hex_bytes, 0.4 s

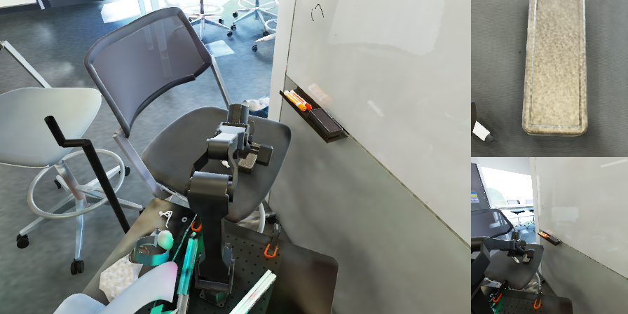R 32 687 681, 20 80 57, 94 1 -35, 86. Camera 751, 0 72 69, 100 0 0

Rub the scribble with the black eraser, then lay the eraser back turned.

6B37D088B8067D87F8000
